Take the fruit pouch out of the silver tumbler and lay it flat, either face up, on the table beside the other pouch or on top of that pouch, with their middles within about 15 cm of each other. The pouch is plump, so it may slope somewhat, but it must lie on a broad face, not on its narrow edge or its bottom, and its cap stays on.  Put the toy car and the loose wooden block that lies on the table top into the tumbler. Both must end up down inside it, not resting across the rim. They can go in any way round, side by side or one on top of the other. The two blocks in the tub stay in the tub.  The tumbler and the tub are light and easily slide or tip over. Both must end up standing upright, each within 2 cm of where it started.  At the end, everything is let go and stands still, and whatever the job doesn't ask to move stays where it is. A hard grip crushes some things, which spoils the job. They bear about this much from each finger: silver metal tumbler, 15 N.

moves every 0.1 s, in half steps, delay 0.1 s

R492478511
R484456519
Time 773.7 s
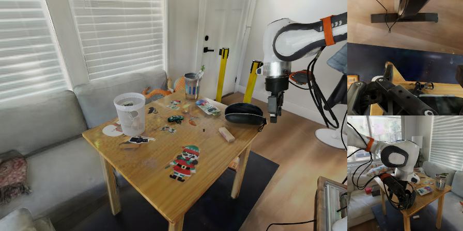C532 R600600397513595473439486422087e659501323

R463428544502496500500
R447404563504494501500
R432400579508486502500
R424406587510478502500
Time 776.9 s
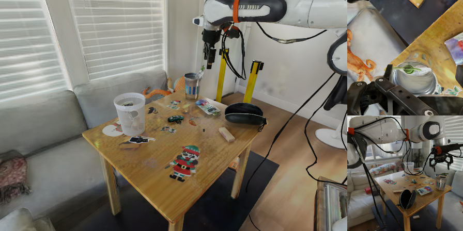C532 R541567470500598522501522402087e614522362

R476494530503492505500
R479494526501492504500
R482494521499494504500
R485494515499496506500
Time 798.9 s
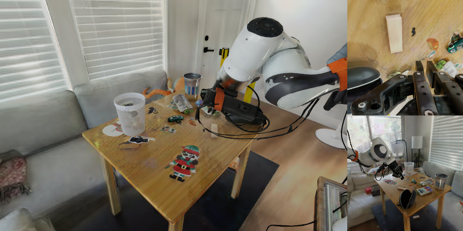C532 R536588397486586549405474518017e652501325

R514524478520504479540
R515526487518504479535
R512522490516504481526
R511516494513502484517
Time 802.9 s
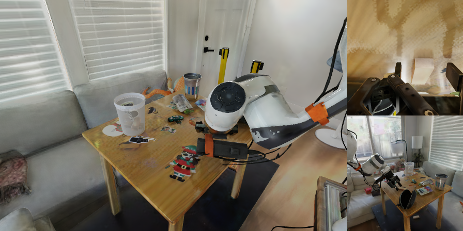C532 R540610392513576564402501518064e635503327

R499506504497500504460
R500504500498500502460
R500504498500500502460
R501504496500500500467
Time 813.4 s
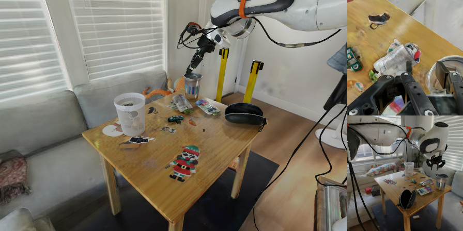C532 R518571461450586506514501599039e619517358

R486536393507462518500
R487546398507462518507
R488552402507464518500
R489560408507464518506
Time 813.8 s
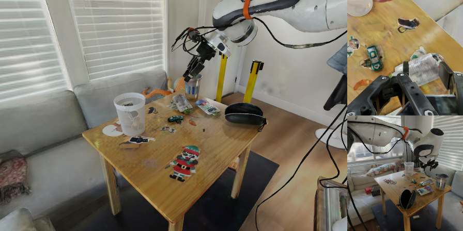C532 R513576445442581494491501600049e622513353

R490566415507464518500
R492572423507470516500
R495574432508478512500
R495570440507486507500
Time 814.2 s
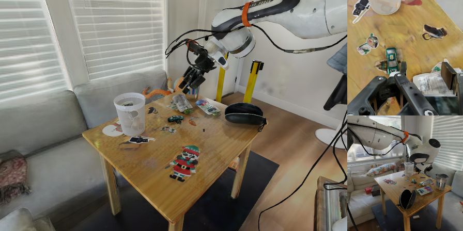C532 R509584435437576484474499597053e623513352

R497560451507490505500
R498550459506496503500
R501544465506500501500
R501538472506502501500
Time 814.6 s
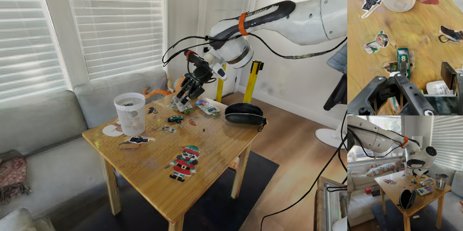C532 R507593427436574479466497594053e622513352

R503534474506502499500
R503530476506502499500
R502528478506502499500
R502526480506504499500
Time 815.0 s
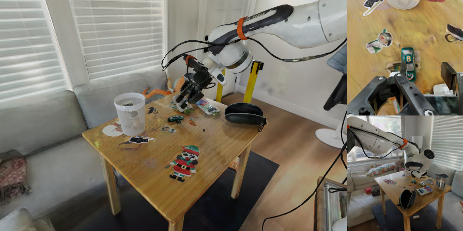C532 R506597425436574479466497594053e622513351

R502526480504504499500
R502526480504504499500
R503522482504502499500
R505518487506502499500
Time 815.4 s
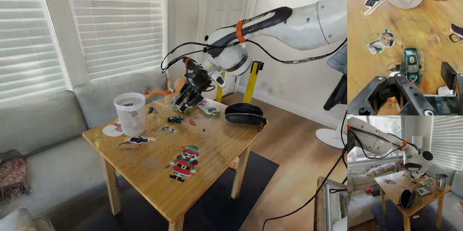C532 R506598423435573479466497594053e622513351

R506514491506502499500
R506512491506504499500
R506512491506504499500
R506512491506504499500
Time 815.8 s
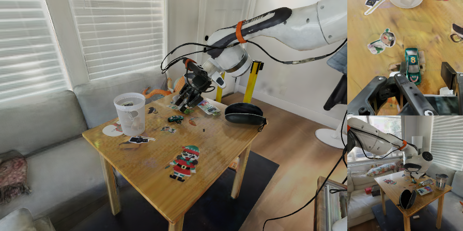C532 R506599423435573479466497594053e622512351

R506510489
R506502489
R507496493
R507492497
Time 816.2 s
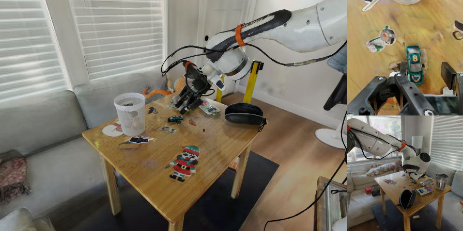C532 R506601422435574482467495594053e622512350

R504494501
hold
hold
R499504504
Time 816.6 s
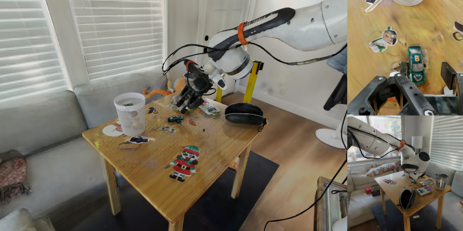C532 R507600421435574482468494594053e623511349

R499504504
R497504504
R497502504
R497502504
R497502504
R497502504
R499518504497494495500
R500532502495492493500
R502540502495488493500
R500536502495488493500
R499530504495488493500
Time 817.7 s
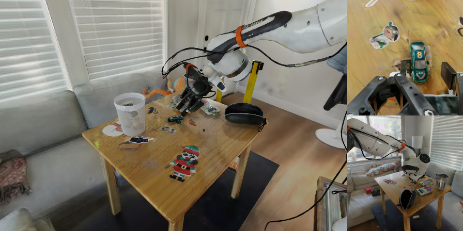C532 R507604421437575480466496594053e622512350

R499522504495490493500
R502518502497490493500
R502518502497490493500
R504516501497490493500
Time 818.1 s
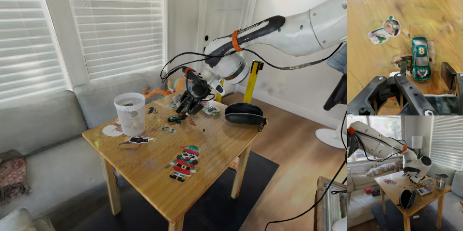C532 R507608421438575478464498593053e620514352

R504514501499492494500
R504512503499492494500
R504508503499492494500
R504504503499494494500
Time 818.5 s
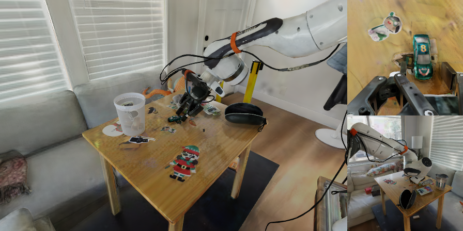C532 R507610421438575477463499593053e619515353

R504502503499494496500
R504502503499494496500
R504502503499494496460
R504502503501494496460
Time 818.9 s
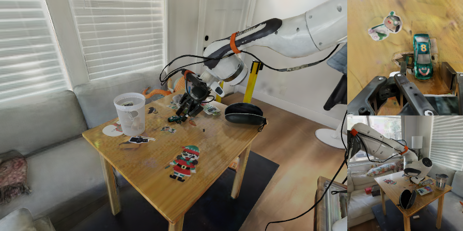C532 R507610421439575476462499593051e619515354

R502502502501496496460
R500502500500498498460
R500502500498500498470
R500504498498502498474
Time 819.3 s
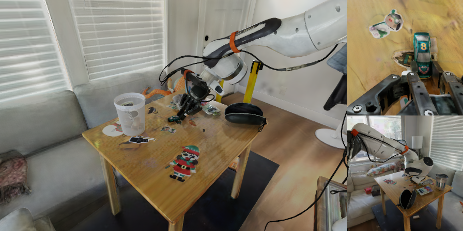C532 R507610421440576475460499591026e619515354

R500504498498502498474
R502504498498502498474
R502504498
R500504498
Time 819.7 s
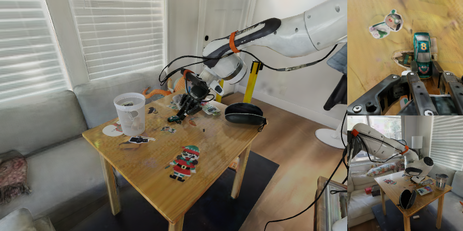C532 R507610421441576474459499591026e618515354

R500504498
R500504498
R500504498
hold
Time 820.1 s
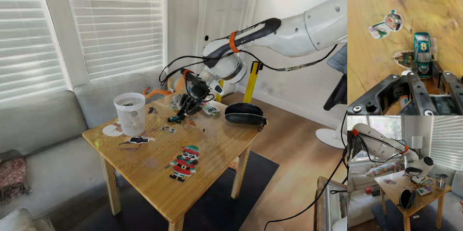C532 R507610421441576474460500592026e618515354

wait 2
R502478500504496499490
R502452500506492499490
R504428503517482495490
R502406502525472495490
R501388504531464496490
